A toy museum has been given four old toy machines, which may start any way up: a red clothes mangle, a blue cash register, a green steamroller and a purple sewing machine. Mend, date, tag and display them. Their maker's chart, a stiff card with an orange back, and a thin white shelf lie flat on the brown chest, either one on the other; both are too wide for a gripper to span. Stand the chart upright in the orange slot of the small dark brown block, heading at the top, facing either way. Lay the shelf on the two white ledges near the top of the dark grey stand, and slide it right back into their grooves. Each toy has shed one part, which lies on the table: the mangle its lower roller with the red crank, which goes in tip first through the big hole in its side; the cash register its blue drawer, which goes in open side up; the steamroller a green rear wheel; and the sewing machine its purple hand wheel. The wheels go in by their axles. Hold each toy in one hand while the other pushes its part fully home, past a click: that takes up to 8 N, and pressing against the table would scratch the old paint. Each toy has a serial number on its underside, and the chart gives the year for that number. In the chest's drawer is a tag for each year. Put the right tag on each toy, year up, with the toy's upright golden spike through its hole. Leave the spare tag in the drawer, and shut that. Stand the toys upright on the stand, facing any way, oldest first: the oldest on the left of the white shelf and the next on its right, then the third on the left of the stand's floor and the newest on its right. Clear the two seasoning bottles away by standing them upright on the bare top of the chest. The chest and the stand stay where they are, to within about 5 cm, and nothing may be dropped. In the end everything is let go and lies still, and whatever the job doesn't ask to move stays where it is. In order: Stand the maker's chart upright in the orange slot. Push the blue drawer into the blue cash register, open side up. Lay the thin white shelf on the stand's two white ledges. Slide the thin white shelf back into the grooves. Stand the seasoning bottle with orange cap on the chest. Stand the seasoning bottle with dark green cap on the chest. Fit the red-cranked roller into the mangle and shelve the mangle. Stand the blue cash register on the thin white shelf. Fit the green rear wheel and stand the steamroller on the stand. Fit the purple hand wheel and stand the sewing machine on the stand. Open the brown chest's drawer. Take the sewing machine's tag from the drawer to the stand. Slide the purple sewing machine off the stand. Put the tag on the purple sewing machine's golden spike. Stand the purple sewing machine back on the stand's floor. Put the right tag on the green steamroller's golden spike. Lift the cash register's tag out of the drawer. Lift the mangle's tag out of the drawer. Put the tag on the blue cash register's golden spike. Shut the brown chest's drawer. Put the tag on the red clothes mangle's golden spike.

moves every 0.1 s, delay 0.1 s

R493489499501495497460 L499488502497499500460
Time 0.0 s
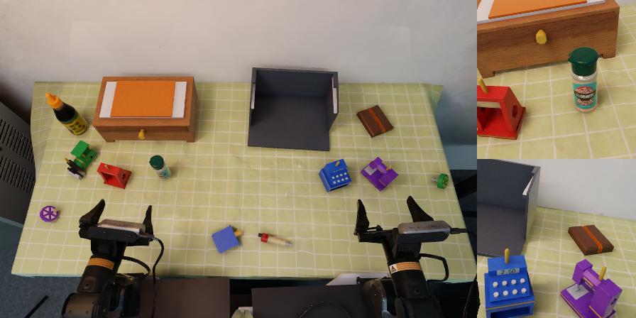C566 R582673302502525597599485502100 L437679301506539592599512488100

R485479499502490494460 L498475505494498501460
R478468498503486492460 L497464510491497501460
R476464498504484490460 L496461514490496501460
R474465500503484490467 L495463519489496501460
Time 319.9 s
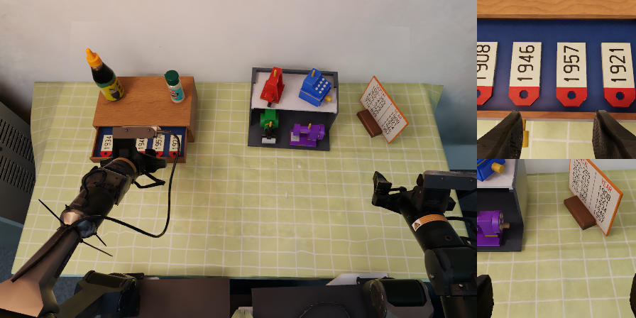C566 R584658310506558582600500493083 L443681334500580560600501500041

L507511515497501499500
L505507511
L504506509
L502506508
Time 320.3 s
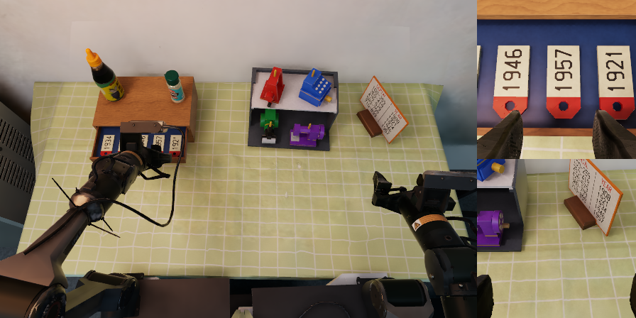C566 R584658310506558582600500493083 L444685337500582557600500499041

L502506509
L501507509
L501507509
L500506509
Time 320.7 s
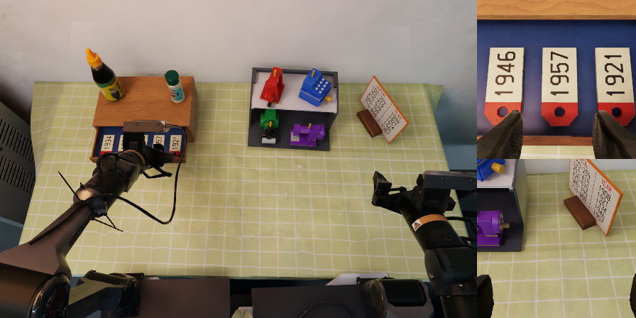C566 R584658310506558582600500493083 L445688339501582557600499499041

L499504507
L499501505
L499500504
L499500504
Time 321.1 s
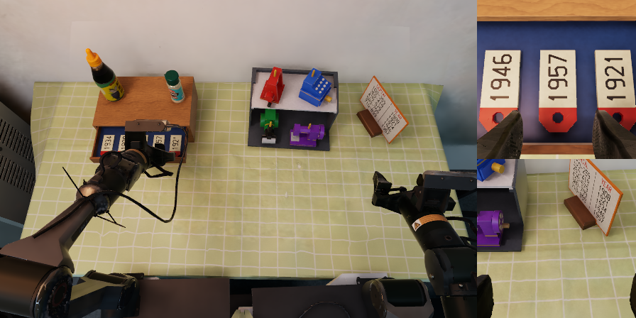C566 R584658310506558582600500493083 L445689340501582557600499498041

L499500504
L499500503
L499500503
L499499502
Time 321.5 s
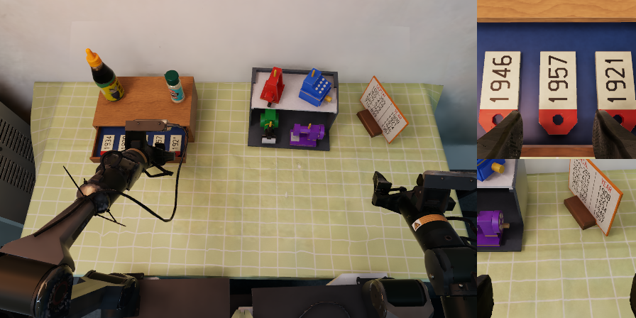C566 R584658310506558582600500493083 L445689340501582557600499498041

hold
hold
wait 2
L500509504
L499517508
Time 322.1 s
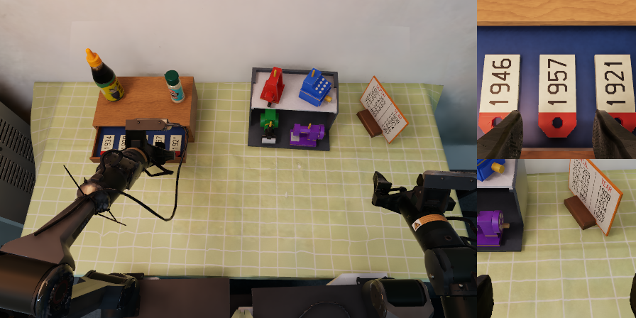C566 R584658310506558582600500493083 L446689341501582557600499498041

L499516507
L499515506
L499514505
L499515504
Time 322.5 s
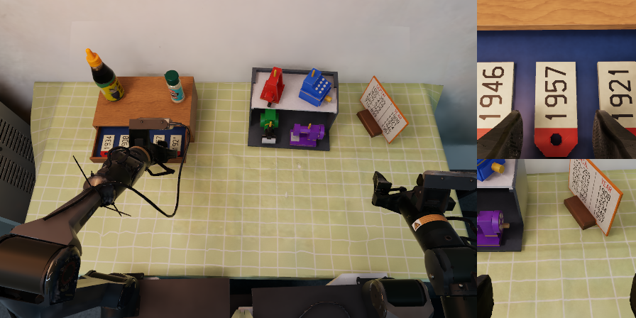C566 R584658310506558582600500493083 L446693344502582558600500498041

L498514503
L498510501
L499510500
L499510499
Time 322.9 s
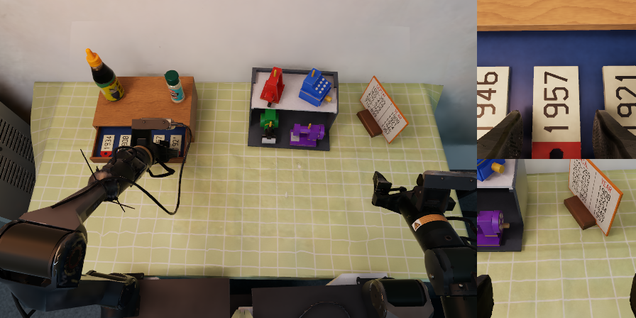C566 R584658310506558582600500493083 L446697346502582558600500498041

L499512498
L499512498498500499500
L499510496
L499507495
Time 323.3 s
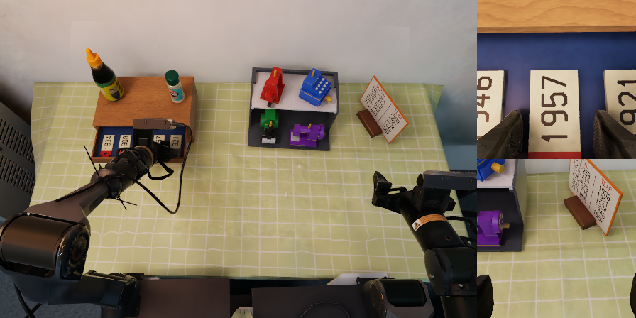C566 R584658310506558582600500493083 L446698348502581558600499497041

L498507494498499500460
L498507494498499500460
L499508493498499500471
L499508493497499500472
